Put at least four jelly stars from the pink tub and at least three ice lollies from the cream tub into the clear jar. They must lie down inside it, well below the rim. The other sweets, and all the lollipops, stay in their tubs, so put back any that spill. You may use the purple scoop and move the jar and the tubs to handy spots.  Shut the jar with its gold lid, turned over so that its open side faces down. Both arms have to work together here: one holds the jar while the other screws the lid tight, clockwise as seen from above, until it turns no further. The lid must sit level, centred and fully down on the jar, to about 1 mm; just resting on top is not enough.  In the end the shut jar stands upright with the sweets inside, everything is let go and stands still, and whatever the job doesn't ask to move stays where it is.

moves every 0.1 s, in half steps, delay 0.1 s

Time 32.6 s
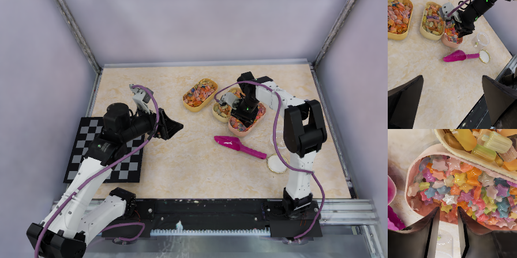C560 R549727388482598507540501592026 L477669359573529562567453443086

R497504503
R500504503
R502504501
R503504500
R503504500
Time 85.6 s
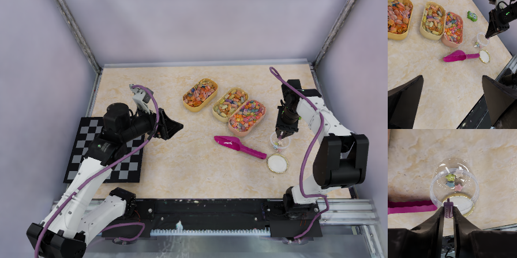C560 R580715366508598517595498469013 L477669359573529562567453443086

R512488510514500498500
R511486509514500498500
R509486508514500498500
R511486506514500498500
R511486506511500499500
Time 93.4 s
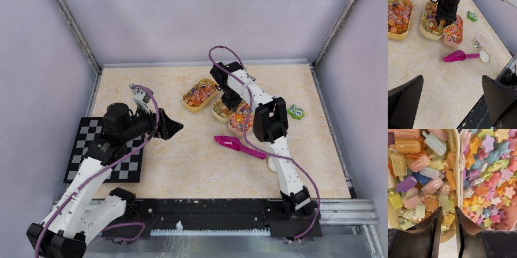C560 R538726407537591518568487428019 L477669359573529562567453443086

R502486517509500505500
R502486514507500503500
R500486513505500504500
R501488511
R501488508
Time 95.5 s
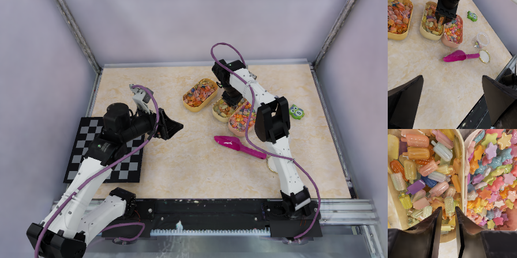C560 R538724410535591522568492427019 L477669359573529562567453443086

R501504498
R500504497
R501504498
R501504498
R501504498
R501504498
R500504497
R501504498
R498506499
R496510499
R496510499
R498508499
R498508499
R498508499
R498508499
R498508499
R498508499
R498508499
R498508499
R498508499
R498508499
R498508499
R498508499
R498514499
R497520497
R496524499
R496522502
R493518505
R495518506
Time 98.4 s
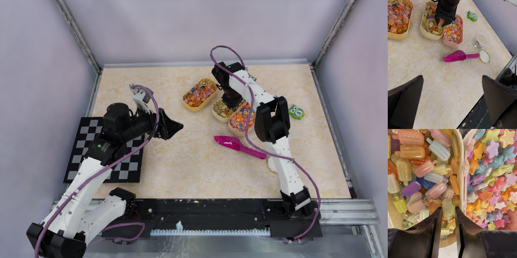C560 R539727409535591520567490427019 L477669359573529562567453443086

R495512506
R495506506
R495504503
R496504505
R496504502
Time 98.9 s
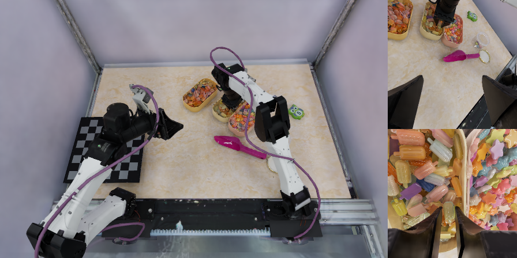C560 R538729409535591521567491427019 L477669359573529562567453443086

R496502502
R496502502
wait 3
R499502502501500498494
R500502500500500500494
R500502500500500500491
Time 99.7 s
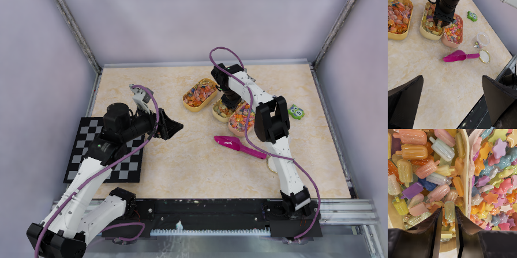C560 R538729409535591522568492427016 L477669359573529562567453443086

R501502498498500499494
R503502500500500500495
hold
R501502498500500500504
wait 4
R500488503503500500500
R498474506506500502500
R497462507509500502500
R494448511512500504500
R493432512515500504500
R493414515518500507500
R494378513528500510500
R498346512537500515500
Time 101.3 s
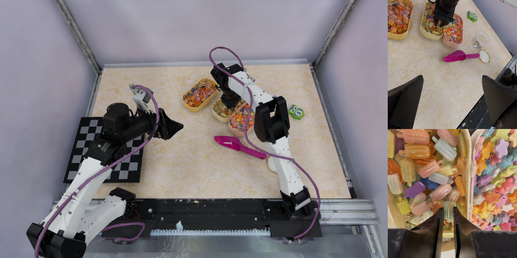C560 R537728410534591523568493427013 L477669359573529562567453443086

R536348478529490515500
R572366445517480514500
R609408413501468511500
R626440404493460512500
R634462400487456513500
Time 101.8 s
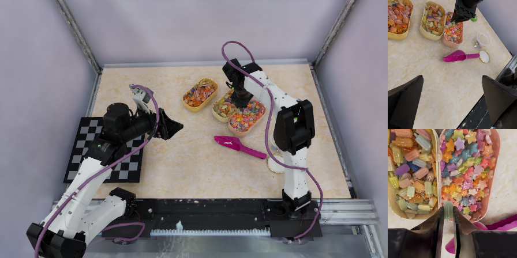C560 R547712398527592528573499432013 L477669359573529562567453443086

R628468398487450513500
R613472404489448514500
R604476406489446514500
R587492421496458512500
R575506432501468508500
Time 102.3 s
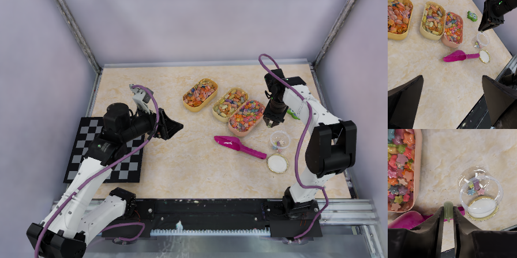C560 R573711375517597519586495449013 L477669359573529562567453443086

R552510455506478505500
R534504476511484506500
R516492503515488504500
R507486513515490504500
R502480517513492503500
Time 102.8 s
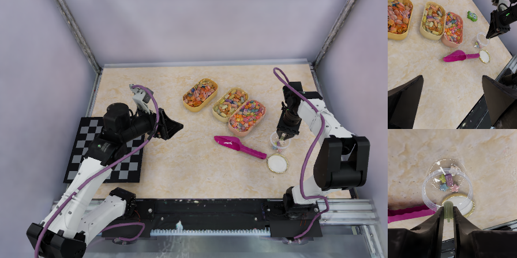C560 R582716364513598516590495457013 L477669359573529562567453443086

R502478517513494503500
R503478513512496504500
R501478511510498503500
R502480510510498503500
R501486508506500502500
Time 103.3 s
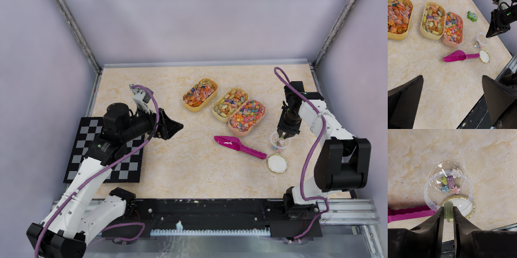C560 R583714366512597520591497459013 L477669359573529562567453443086

R499492507
R501496506
R501498506
R501498506
R501498506
R501498506
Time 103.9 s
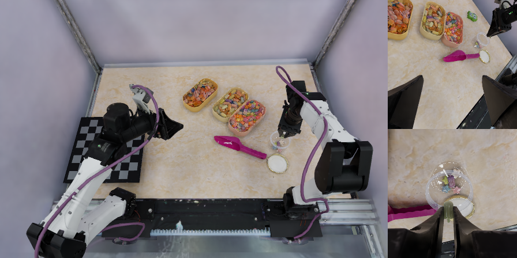C560 R583713366511597522591499459013 L477669359573529562567453443086

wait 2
R500504497
R500504497
R500504497
R501524498
R501544498
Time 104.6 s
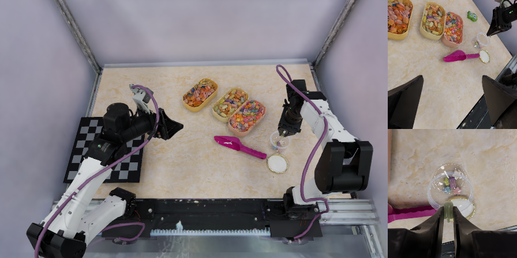C560 R583713367511597522591499459013 L477669359573529562567453443086

R501566498
R501582493
R501578493
R500566500
R502540504
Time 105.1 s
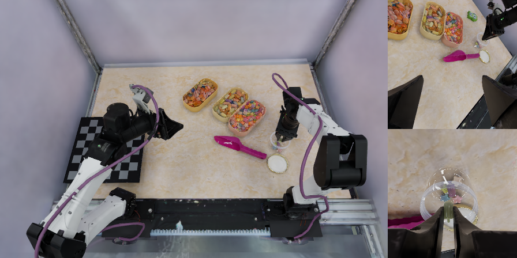C560 R583723366511597520591498459013 L477669359573529562567453443086

R502524504
R500514500503500500514
R499512494501500498506
R500514490
R500514487
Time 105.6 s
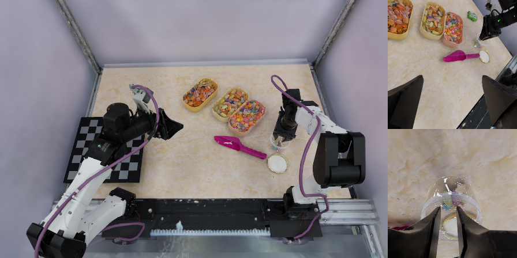C560 R583726368511597523591500459021 L477669359573529562567453443086

R500510487
R499504494
hold
hold
hold
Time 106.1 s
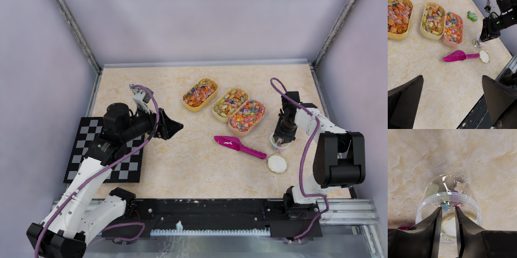C560 R583728366511597522591499459019 L477669359573529562567453443086

hold
R503498500
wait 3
R500468500
R500438500
R495390503502496501500
R488350511502494501500
R445378533501462506500
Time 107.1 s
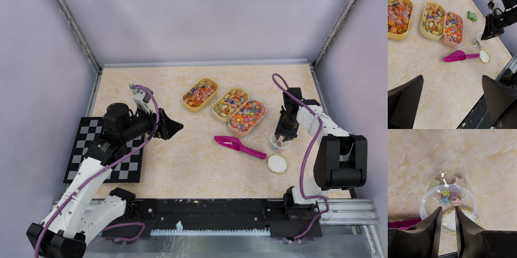C560 R583720368511597523591499459019 L477669359573529562567453443086

R404426543494430508500
R366482549487402510500
R353512558483388512500
R349516569487384513500
R350504577495384516500
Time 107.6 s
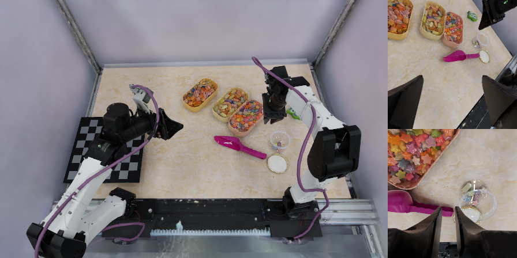C560 R565708380498596527600502500019 L477669359573529562567453443086

R348498580498382519500
R348498577495380519500
R365516563495396516500
R381532545492410514500
R407556520488440511500
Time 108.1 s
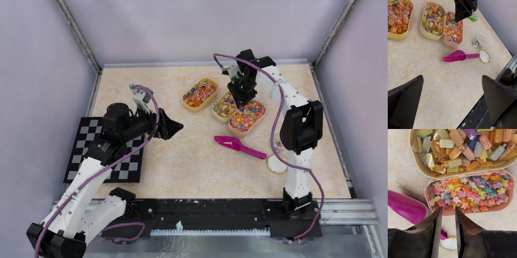C560 R541707399478595522582506557019 L477669359573529562567453443086

R421568516488462508500
R440562508489478507500
R451550507491486508500
R461526504495490509500
R469508503498494512500
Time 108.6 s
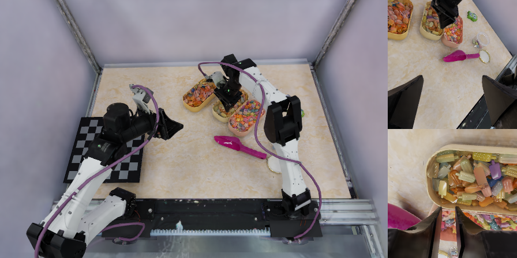C560 R529720403474596510567510574019 L477669359573529562567453443086

R473500504500494510500
R472500503498494512500
R473500501498494512500
R473500501498494512500
R477502500498494509500
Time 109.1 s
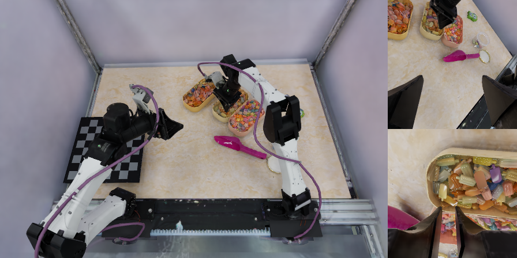C560 R528720404473596511566511574019 L477669359573529562567453443086

R483504499498496506500
R491506498
R497504497
hold
hold
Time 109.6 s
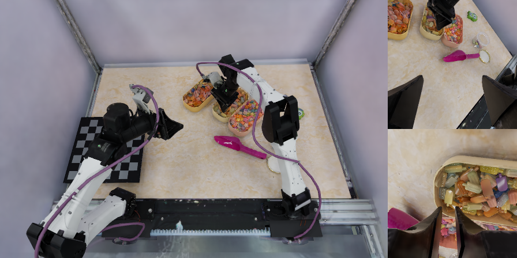C560 R525720403469595509564514576019 L477669359573529562567453443086

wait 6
R500512500
R496522499
R494528498
R494530495
R495522496
R497516497
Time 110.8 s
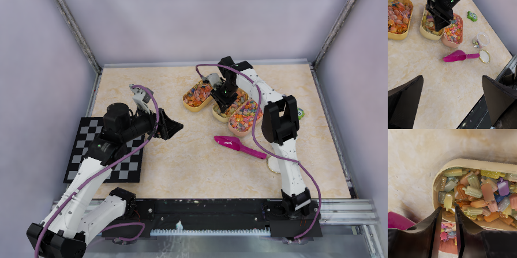C560 R524723404468594510564513576019 L477669359573529562567453443086

R501514496
R502512494
R502514491
R502512491
R502510494
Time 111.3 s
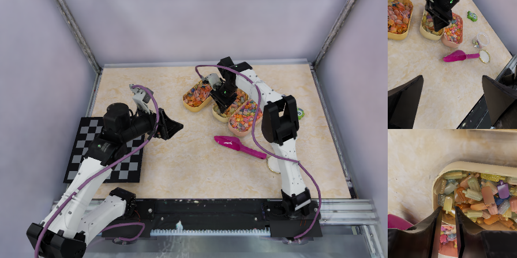C560 R524724404468594510564513576019 L477669359573529562567453443086

R500504497
hold
hold
hold
hold
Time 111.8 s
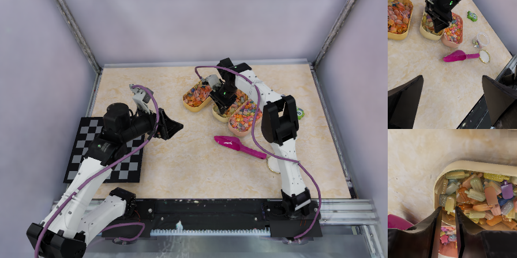C560 R523724403468594509564514576019 L477669359573529562567453443086

R503508500
R503512500
R501516498
R501518498
R500518500
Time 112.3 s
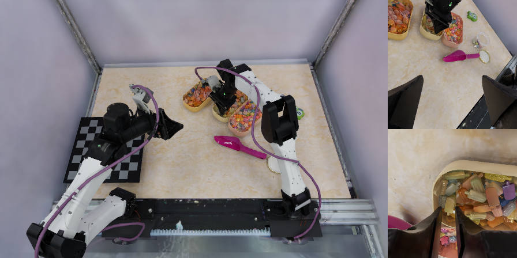C560 R524726403469595509564514575019 L477669359573529562567453443086

R499516502
R499516504
R499514504
R499510504
R499508502
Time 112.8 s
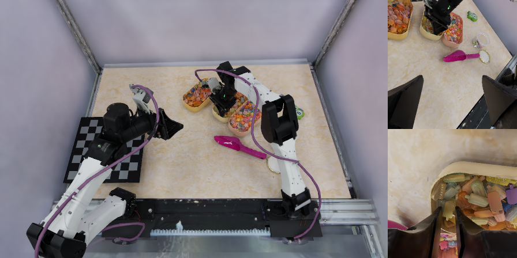C560 R524728403469595509564514575019 L477669359573529562567453443086

R499506502
R500504500
R500504500
R500504500
R500504500
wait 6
R500504500500498500494
R500504500500498500494
R500502500500498500491
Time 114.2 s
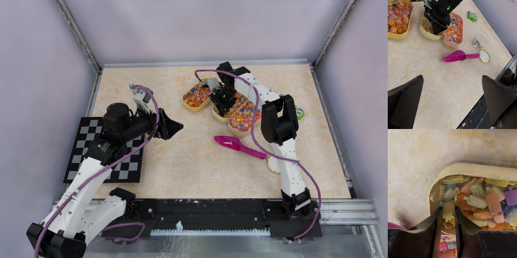C560 R524729403469595510564513575016 L477669359573529562567453443086

R500502497499498502494
R500502497497500500495
R500502497497500500495
R500502497499498502504
R500502497
R500502497
R500502497
R500502497
R500502497
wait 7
R500490500502500501500
R497476503503500503500
R498464506506500505500
R498452509509500505500
R498438512512500507500
R496424515515500510500
R496392515521500512500
R497360516529500515500
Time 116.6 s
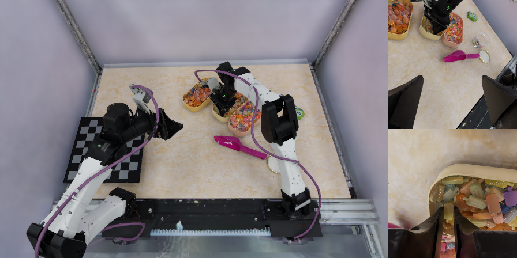C560 R524729403469595510564513576014 L477669359573529562567453443086

R528346497530502514500
R559342475528504510500
R601374445520508501500
R632406435514510496500
R653438425509512489500
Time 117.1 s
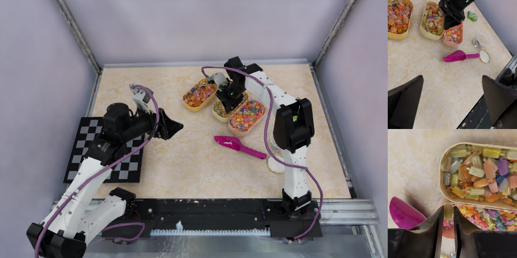C560 R531714397467593516564509577014 L477669359573529562567453443086

R658452425507512485500
R657454423508510483500
R656452421508508481500
R651458421506506479500
R642466422504506480500
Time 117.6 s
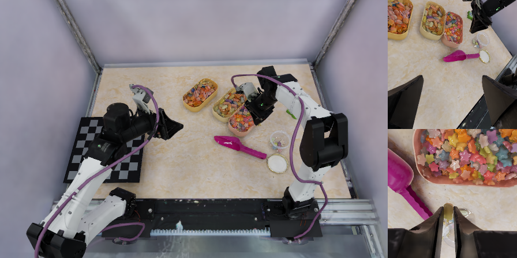C560 R559712380474595515570508571014 L477669359573529562567453443086

R622484431504502483500
R606500439504500488500
R579502456508498491500
R558496472509496492500
R534480496515496494500
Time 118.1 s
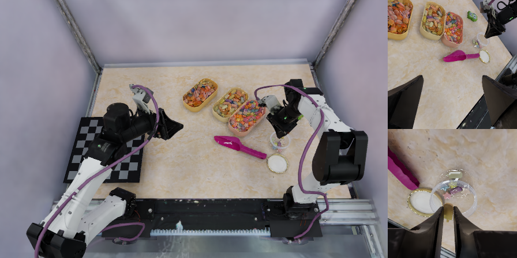C560 R579716366480597511572507569014 L477669359573529562567453443086

R521472509515498494500
R517468511514500496500
R515468510513502497500
R514468508511502496500
R512468507511504496500
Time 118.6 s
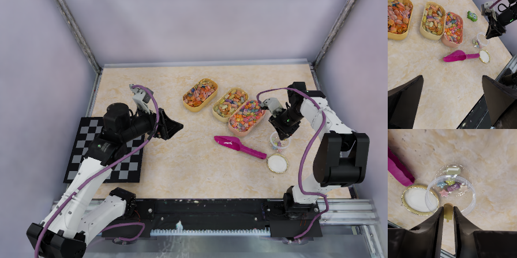C560 R581717365481597512570505571014 L477669359573529562567453443086

R509470508511502496500
R508476506508502496500
R508486506
R505494504
R504498501
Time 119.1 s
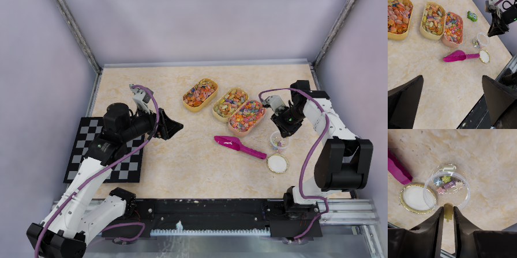C560 R582713367482597518571500570014 L477669359573529562567453443086

hold
R500502497
hold
hold
R498504499
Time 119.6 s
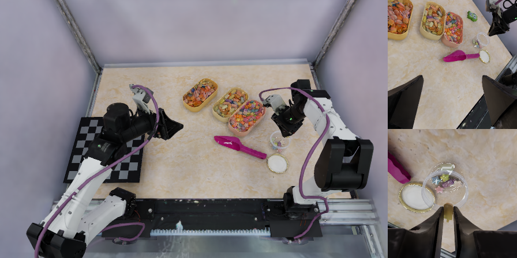C560 R582712367483597518571500570014 L477669359573529562567453443086

R498504499
R498504499
R498504499
hold
R496518499
R493532497
R491550495
R492564494
R494568498
R495566506
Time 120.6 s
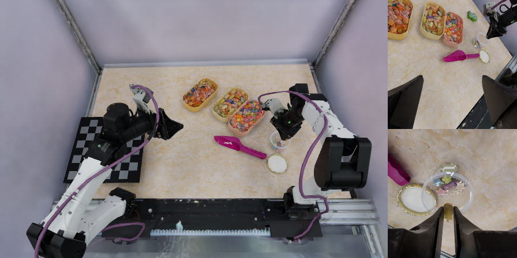C560 R582718365483597516571501570014 L477669359573529562567453443086

R495556509
R494548511
R495532509
R495520506
R495514503504500501514
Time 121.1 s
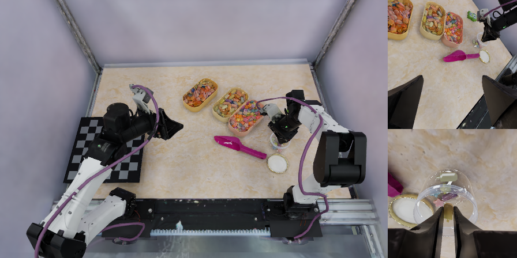C560 R582726366483597516571501570014 L477669359573529562567453443086

R494512501502500501506
R495512496
R494512495
R494512495
R494508498
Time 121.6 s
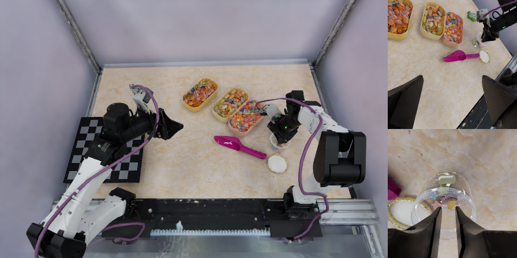C560 R582727366483597517571500570020 L477669359573529562567453443086

R496502502
hold
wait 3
R498468499
R498436499
R498390490498496499506
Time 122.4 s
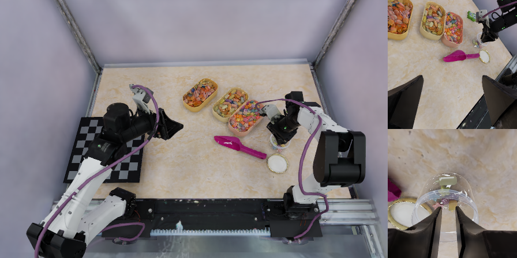C560 R582727366483597517571501570020 L477669359573529562567453443086

R495350483500492497506
R487378427496460486505
R479426370487430474500
R477480322478406464500
R483506304471398459500
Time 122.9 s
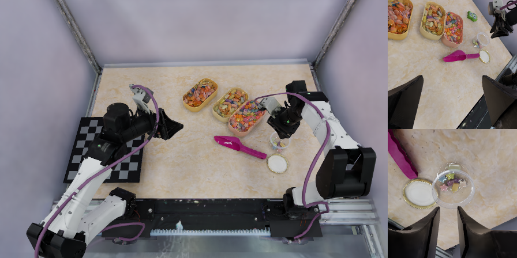C560 R579709364483597519563495578026 L477669359573529562567453443086

R499522342476412463500
R510528382482430468500
R518536433490458477500
R520540465494476482500
R519524489499490489500
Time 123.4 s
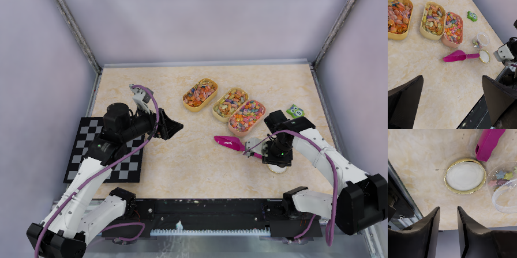C560 R574715334497600499514501599026 L477669359573529562567453443086

R514510501503494493500
R509500508505494497500
R509498505504494495500
R510498500501494496500
R510496498501496496500
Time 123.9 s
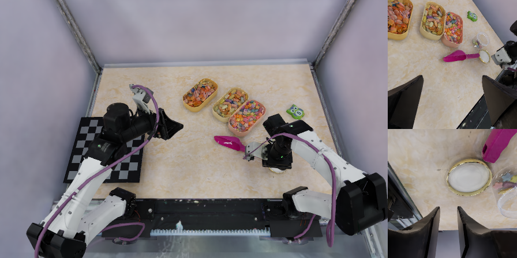C560 R575718334499600499512501599026 L477669359573529562567453443086

R510496498
R508498496
R505498497
hold
hold
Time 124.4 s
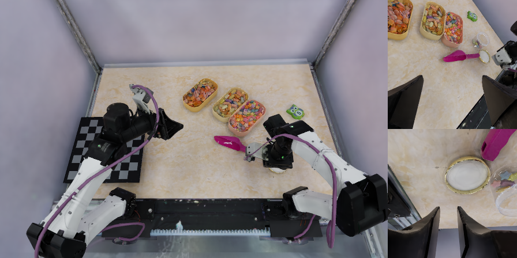C560 R575717334500600500510500600026 L477669359573529562567453443086

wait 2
R499526494
R498552490
R496574492
R493580505
R489566517507500503500
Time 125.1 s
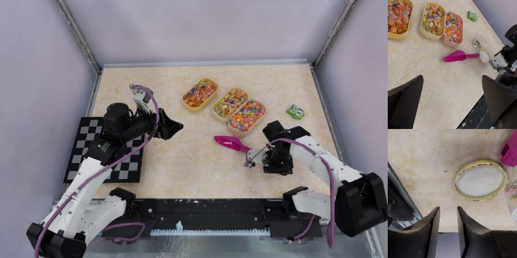C560 R577725330502600496509504599026 L477669359573529562567453443086

R487556523509500505500
R486540524509500505500
R488534521507500503500
R489524517506500502500
R492516514
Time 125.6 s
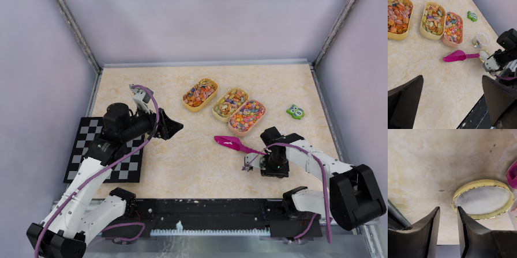C560 R577734331501600498509502600026 L477669359573529562567453443086

R493508512
R492504509
R495504506
R495504503
R496504505
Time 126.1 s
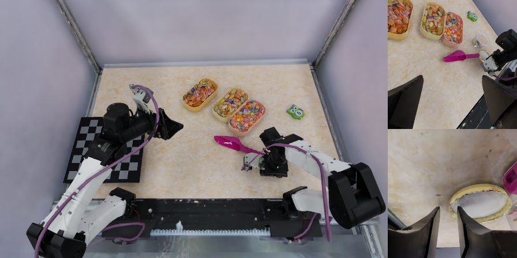C560 R576735332501600499509500600026 L477669359573529562567453443086

R497502503
hold
hold
hold
hold
R500498500500502500475
